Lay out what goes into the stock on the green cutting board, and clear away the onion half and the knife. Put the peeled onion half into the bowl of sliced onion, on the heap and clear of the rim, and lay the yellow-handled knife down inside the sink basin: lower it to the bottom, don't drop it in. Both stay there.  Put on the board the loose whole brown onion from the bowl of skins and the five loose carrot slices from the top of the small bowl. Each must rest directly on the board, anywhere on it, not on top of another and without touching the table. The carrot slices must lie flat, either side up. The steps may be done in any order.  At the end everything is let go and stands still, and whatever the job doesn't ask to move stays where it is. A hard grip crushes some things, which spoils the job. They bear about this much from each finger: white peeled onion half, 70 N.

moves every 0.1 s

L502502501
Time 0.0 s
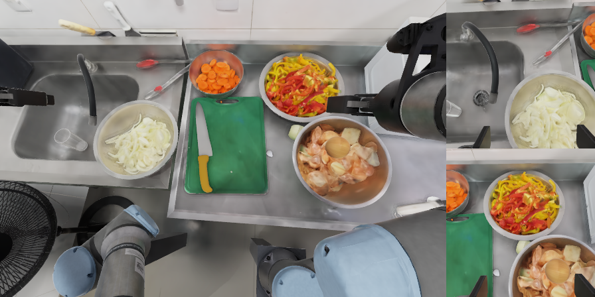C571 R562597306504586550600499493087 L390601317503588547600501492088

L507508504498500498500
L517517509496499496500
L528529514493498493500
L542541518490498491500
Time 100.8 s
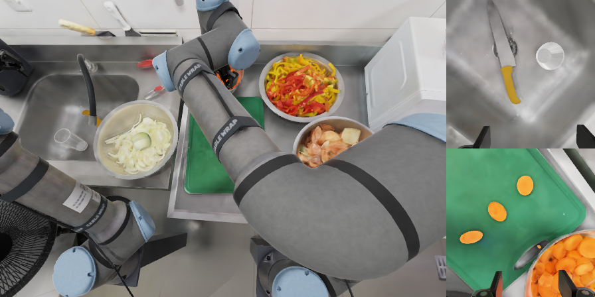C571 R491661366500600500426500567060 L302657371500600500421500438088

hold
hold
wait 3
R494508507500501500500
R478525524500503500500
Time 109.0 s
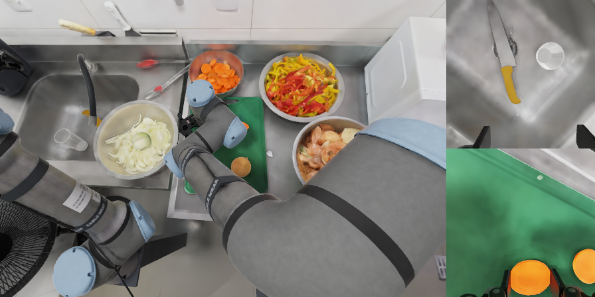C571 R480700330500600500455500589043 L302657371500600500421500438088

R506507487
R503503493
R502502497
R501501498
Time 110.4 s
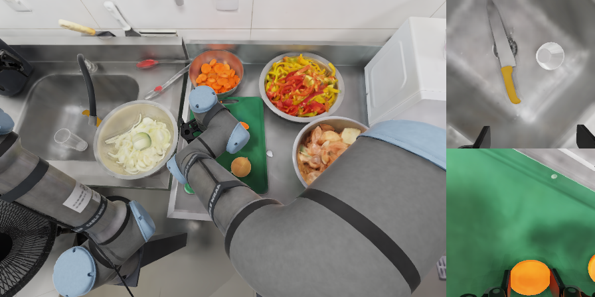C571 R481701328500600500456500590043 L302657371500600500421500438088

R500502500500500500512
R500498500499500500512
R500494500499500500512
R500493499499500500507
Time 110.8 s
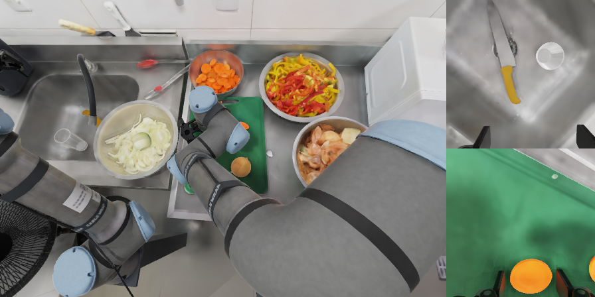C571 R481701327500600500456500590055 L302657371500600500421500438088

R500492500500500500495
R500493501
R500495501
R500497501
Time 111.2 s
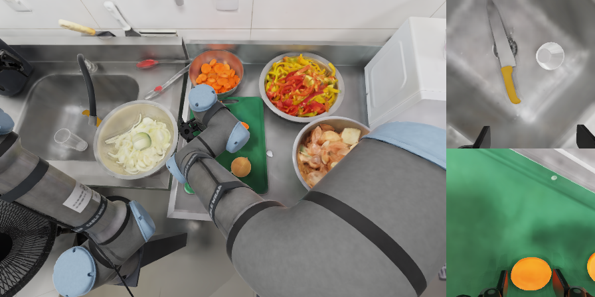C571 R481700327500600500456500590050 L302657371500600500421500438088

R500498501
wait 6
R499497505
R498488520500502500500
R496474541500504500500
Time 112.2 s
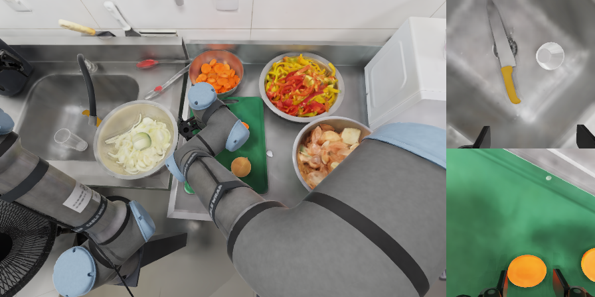C571 R481699328500600500456500590050 L302657371500600500421500438088

R497459564500507500500
R501444583500509500500
R508432595500510500500
R516425598499511500500
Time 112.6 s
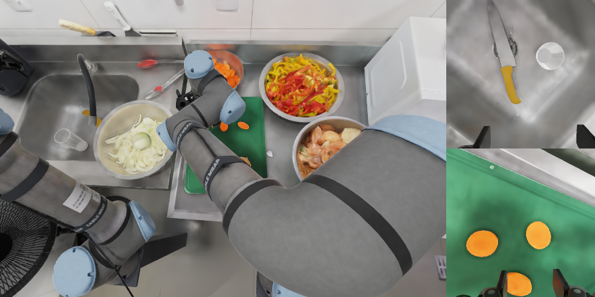C571 R480688344500600500462500592050 L302657371500600500421500438088

R522424592499511500500
R525430578499509500500
R523445558500507500500
R517464538500505500500
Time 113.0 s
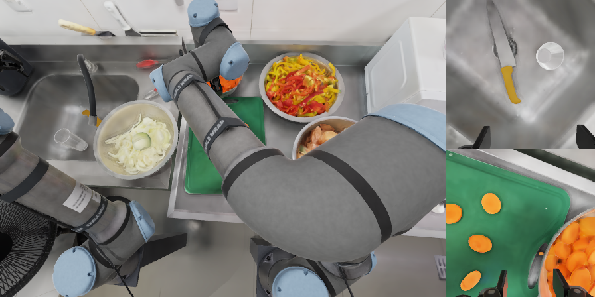C571 R485669367500600500470500595050 L302657371500600500421500438088

R511480522
R506491511
R503497505
R502500502
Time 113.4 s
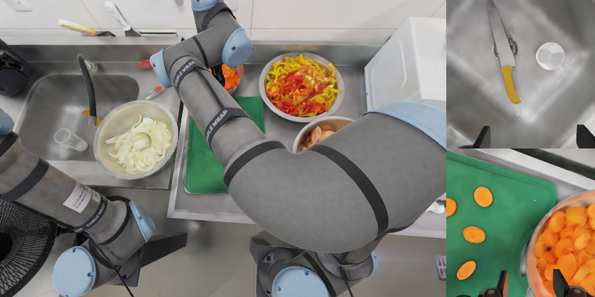C571 R487665371500600500472500596050 L302657371500600500421500438088

hold
hold
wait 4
R500513512500501500500
R503543538500505500500
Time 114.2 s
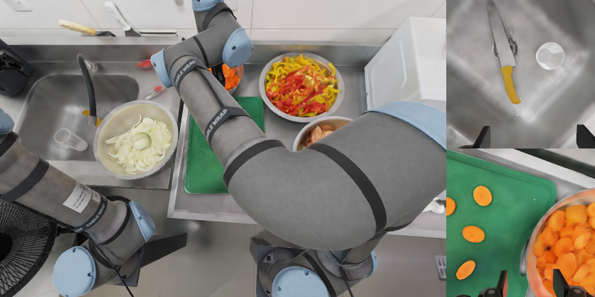C571 R488666372500600500473500596050 L302657371500600500421500438088

R507574563500508500500
R510582569500509500500
R509567555500508500500
R507545537500505500500
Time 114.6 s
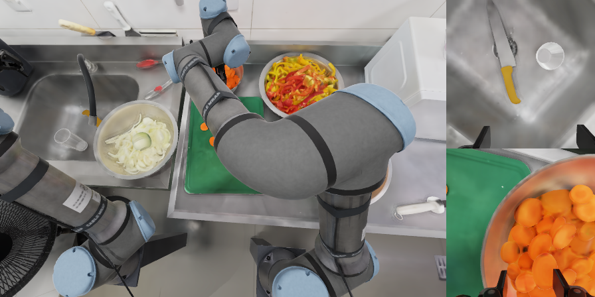C571 R489683386500600500479500598050 L302657371500600500421500438088

R504525520500503500500
R502511511
R501504506
R501501503
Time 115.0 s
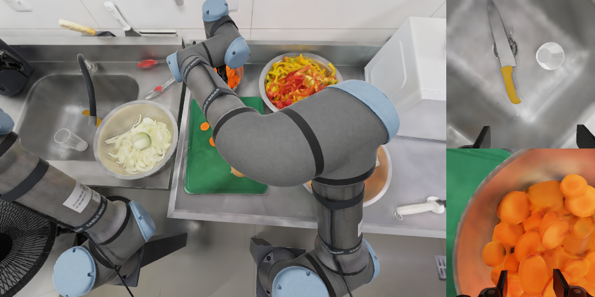C571 R490688390500600500480500598050 L302657371500600500421500438088

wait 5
R500500500
R500501500
R500502501
R500503501
R500504501
R500505501
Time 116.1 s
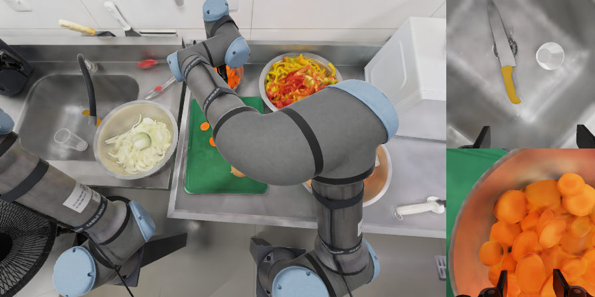C571 R490688390500600500481500598050 L302657371500600500421500438088

R500505501
R500505501
R500505501
R500504501
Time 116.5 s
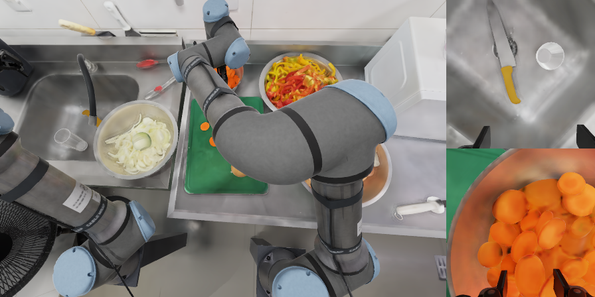C571 R490689391500600500481500598050 L302657371500600500421500438088

R500503501
R500502500500500500460
R500502500500500500460
R500501500500500500460
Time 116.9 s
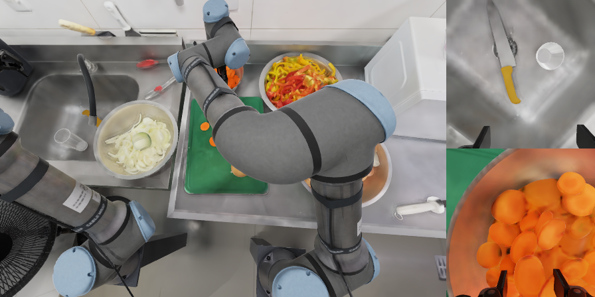C571 R490689391500600500481500598045 L302657371500600500421500438088

hold
R500501500500500500460
R500501500500500500470
R500501500500500500470
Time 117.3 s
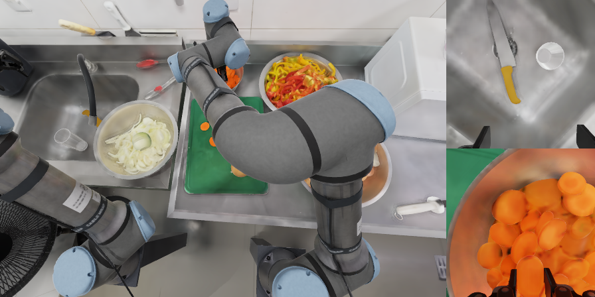C571 R490689391500600500481500598030 L302657371500600500421500438088

R501485489500500500470
R505453463
R510423436
R512415429
R510432442
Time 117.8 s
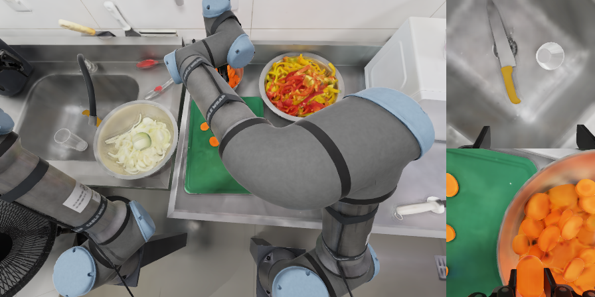C571 R492676380500600500481500598030 L302657371500600500421500438088

R507456460
R504475477
R502487488
R500493494
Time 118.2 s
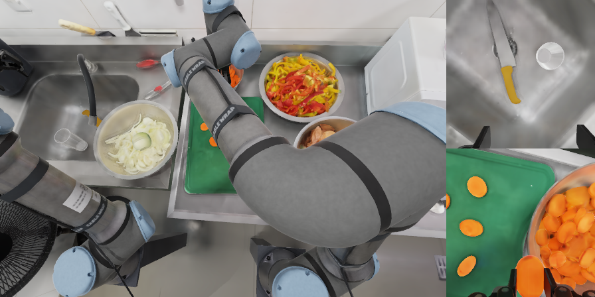C571 R494668372500600500481500598030 L302657371500600500421500438088

R500496497
R499497498
hold
hold
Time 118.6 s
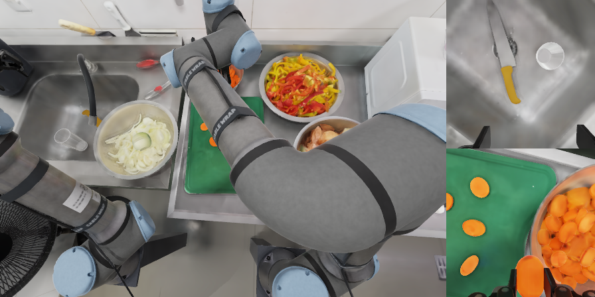C571 R493667372500600500481500598030 L302657371500600500421500438088

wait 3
R500505497
R500517486
R500533469
R502550448
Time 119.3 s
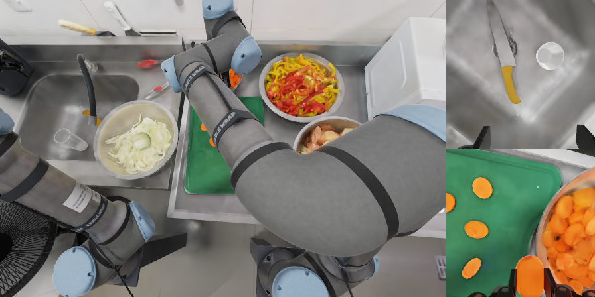C571 R493670368500600500481500598030 L302657371500600500421500438088

R506564428
R511573411
R517576401
R522571399
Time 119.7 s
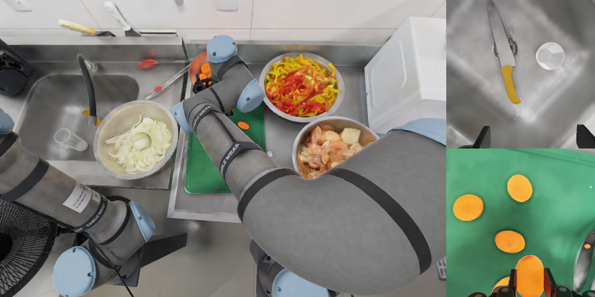C571 R495687349500600500481500598030 L302657371500600500421500438088

R524561407
R521546426
R515530450
R510517470
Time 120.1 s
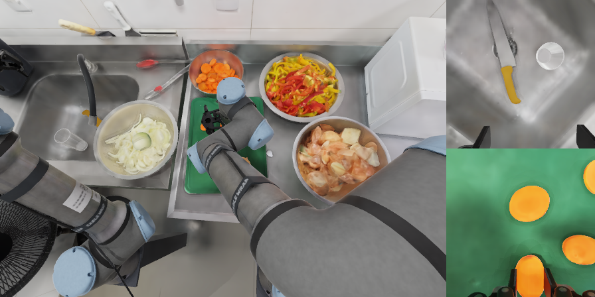C571 R500699330500600500481500598030 L302657371500600500421500438088

R505508485
R503504493
R501502497
hold
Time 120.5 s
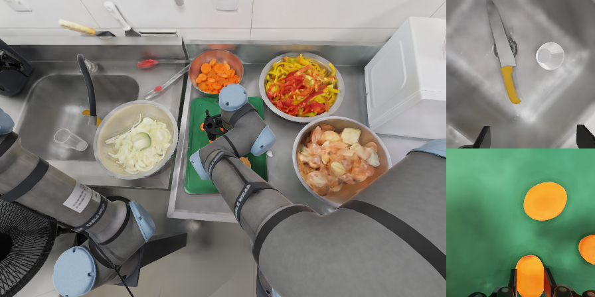C571 R501701328500600500481500598030 L302657371500600500421500438088

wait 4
R500500500
R500502500
R500503500
R500503500
R500503500500500500540
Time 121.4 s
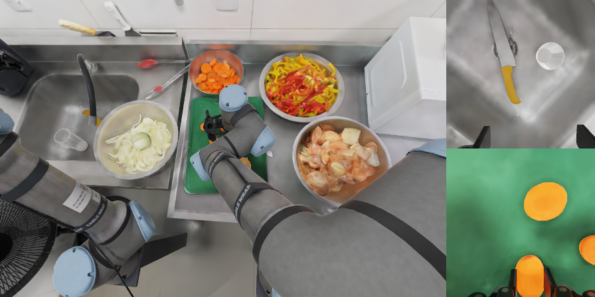C571 R501701328500600500481500598030 L302657371500600500421500438088

R500502500500500500540
R500498500500500500540
R500494500500500500540
R500494499499500500540
